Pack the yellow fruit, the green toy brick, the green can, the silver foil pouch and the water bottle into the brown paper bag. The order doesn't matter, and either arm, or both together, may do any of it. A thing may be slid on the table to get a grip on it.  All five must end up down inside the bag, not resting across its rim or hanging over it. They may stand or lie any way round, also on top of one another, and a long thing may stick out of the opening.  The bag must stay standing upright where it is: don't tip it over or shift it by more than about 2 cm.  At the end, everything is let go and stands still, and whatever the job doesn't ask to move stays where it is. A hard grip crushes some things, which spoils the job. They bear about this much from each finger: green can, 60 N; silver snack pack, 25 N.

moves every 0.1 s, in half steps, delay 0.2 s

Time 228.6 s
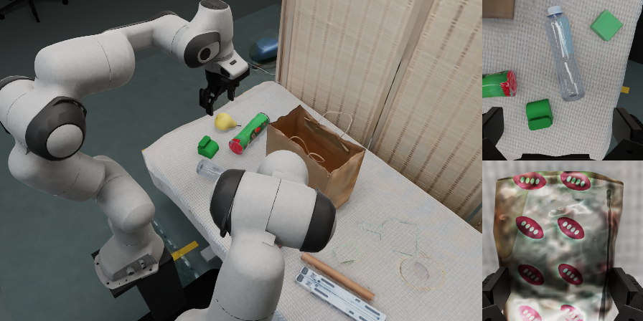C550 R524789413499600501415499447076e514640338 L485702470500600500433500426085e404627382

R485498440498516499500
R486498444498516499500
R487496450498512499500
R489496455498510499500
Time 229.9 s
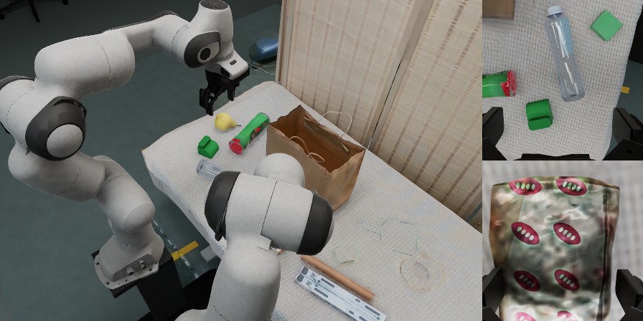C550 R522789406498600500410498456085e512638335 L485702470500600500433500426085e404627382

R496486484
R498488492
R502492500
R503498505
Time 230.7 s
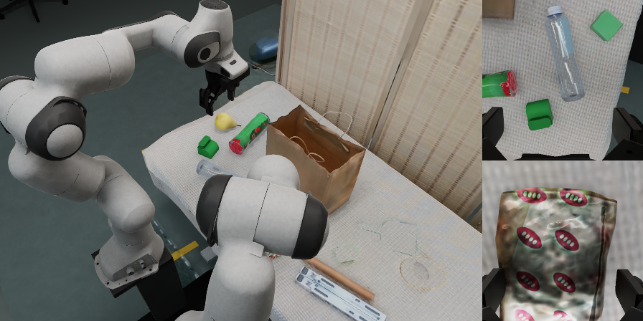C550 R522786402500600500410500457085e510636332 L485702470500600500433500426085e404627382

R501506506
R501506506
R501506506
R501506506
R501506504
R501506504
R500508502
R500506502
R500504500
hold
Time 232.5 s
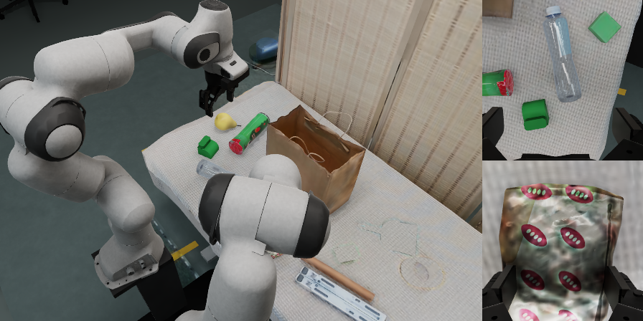C550 R522787404499600500410499457060e510636332 L484703469499600498436498423085e403627382

R507480461509502504479 L467502391482476492500
R505484462507502504493 L473500408486482493500
R509486454511502503500 L477510407484480492500
R511484452513504503500 L480518402482476492500
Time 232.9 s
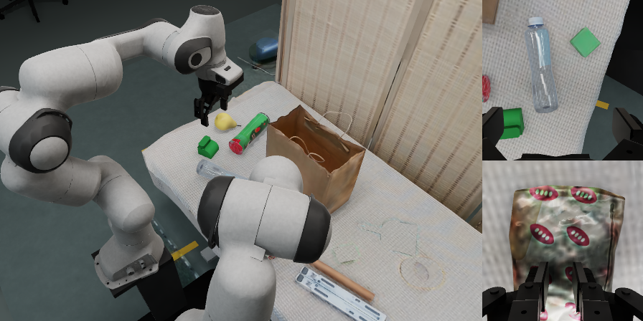C550 R524785402497600503409499458020e511635330 L480703457502600491444494417085e397630376

R512482450515504502500 L483524397480474493500
R515484443515504502500 L486536396476470496500
R518486440517504502500 L491544399476468496500
R517486446515504500500 L495542413478470495500
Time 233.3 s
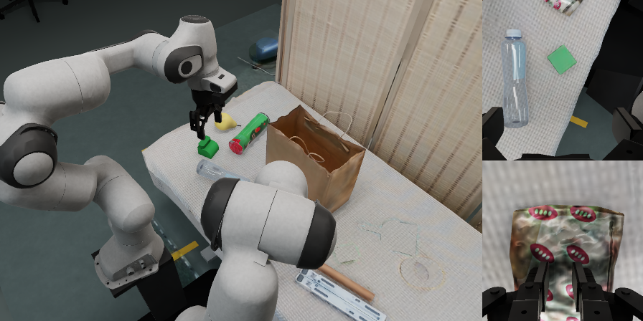C550 R526785398493599509408497460020e512634327 L478707445506598483455487412085e392633370

R516490451512504499500 L503552423477470498475
R514494455512504497500 L511560429477468498475
R511494462509502496500 L516558442479470497475
R508500467507500496500 L525568452479470499490
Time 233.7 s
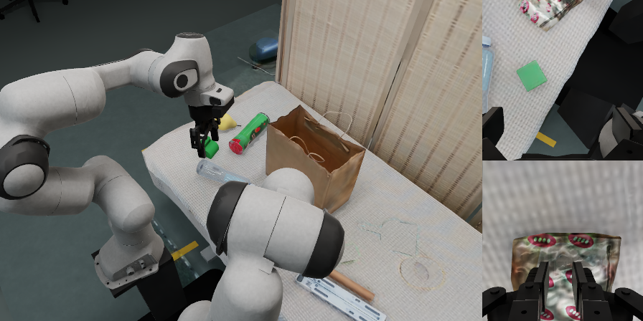C550 R528786394490598515408497461020e515633324 L478713435509596473467477409077e389635367

R506506474 L532574461479470499500
R505512478 L537578466477470500500
R502514483 L543586475476472502500
R499518486 L549592483474474504500
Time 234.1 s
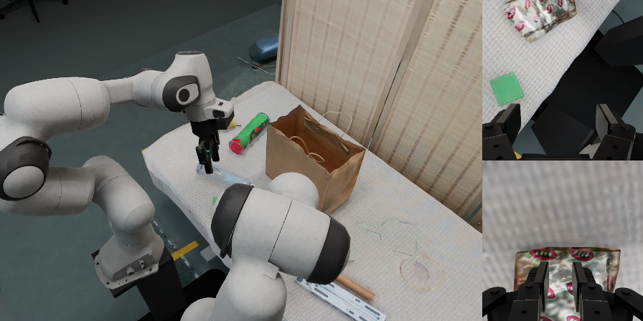C550 R529786391490598518408498462020e516633323 L481723427514593465480468407060e389635368

R499522488 L555594488475476506500
R499520488 L548574492479482507500
R501518487 L550574496479484507500
R500516490 L555576499479482507500
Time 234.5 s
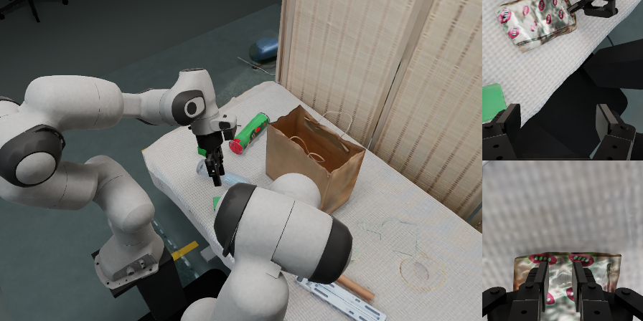C550 R529787390491598518408498462020e518634323 L486736424519588457493457410060e397630375

R500514492 L563580503479480505500
R500512492 L554566503483486504500
R498512492 L555570507481486505500
R498514492 L562574507479486505500
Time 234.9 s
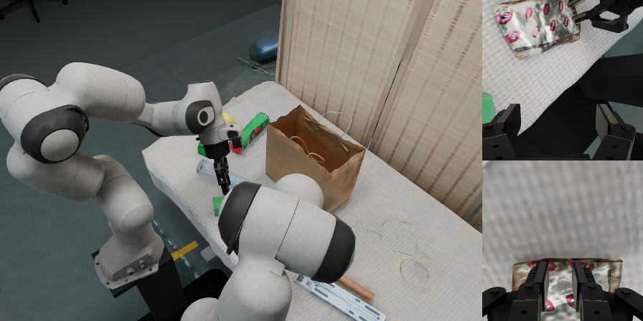C550 R529789390491598518407498462020e519635324 L491747423520585451503450414060e407626385

R498514492 L566582510478484503500
R498514492 L558570510482490502500
R498514492 L559578512482490502500
R498514492 L563580511480488503500
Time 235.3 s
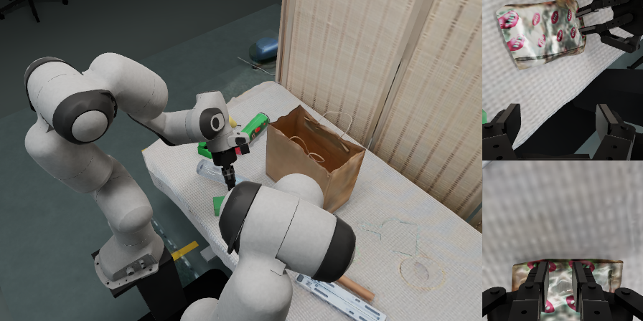C550 R529789390491598518407498462020e519635325 L496755423522582447511444418060e418625394

R498514492 L567584512480486503500
R498514492 L558574510482490502500
R498512492 L554572511484492502500
R498510492 L552564510485492500500
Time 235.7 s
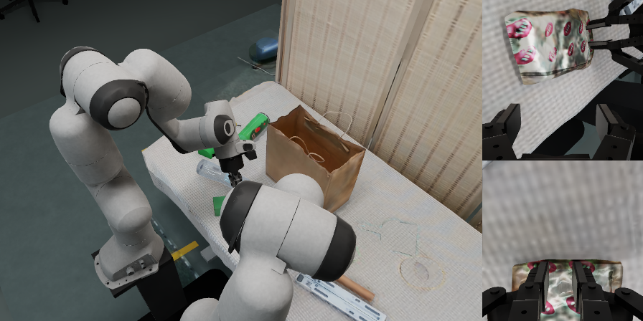C550 R530789390491598519407499462020e519635325 L502765423523578442519438424060e431626404

R498510492 L549556508487492499500
R498510492 L545548507489494497500
R498510492 L541540506491494496500
R498510492 L538534505493496496500
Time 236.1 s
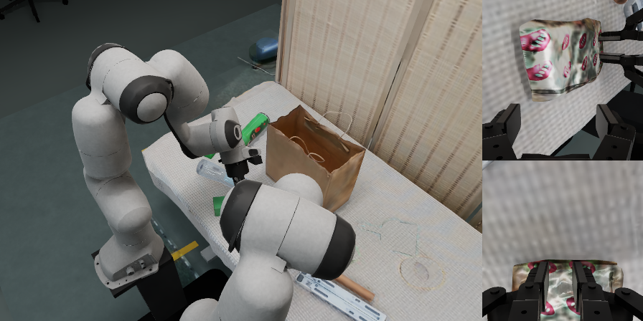C550 R530790390492598519408500462020e519635326 L507773424523574437525433430060e443630412

R496510493 L536530505493496496500
R496510493 L534528504493496496500
R496510493 L534526504493496496500
R496510493 L533526502493496496500
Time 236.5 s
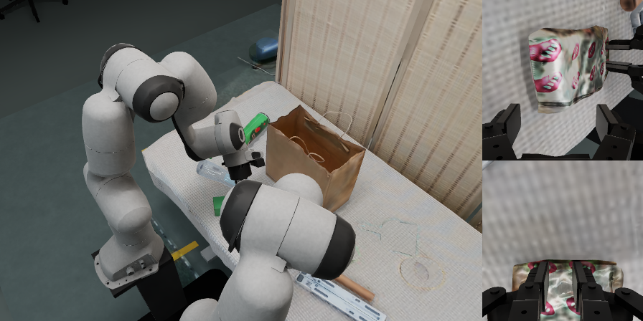C550 R530790390492598519408500462020e519635326 L508777424524573436527432432060e447632416

R496510493 L532522502494498493500
R496510493 L529518501494498493500
R496510493 L525512502496498493500
R496510493 L523510502496498493500
